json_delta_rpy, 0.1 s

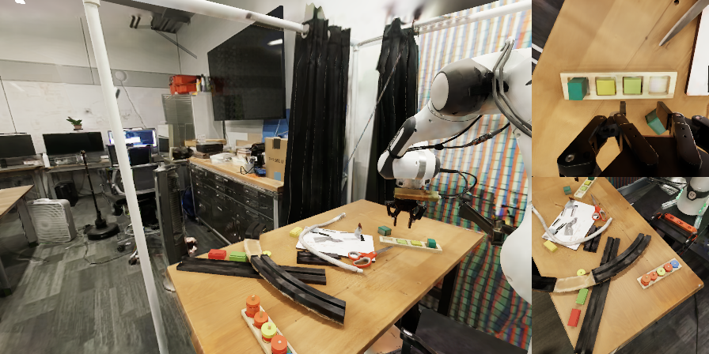R 361 -538 85, 3 -1 -100, 92 40 2, 44. Camera 134 463 518, 69 -68 -24, -71 -71 -3

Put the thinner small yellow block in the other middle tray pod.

{"arm": {"position": {"x": -0.1, "y": -0.2, "z": 1.9}, "rotation": {"roll": -0.2, "pitch": -0.3, "yaw": 0.0}}}
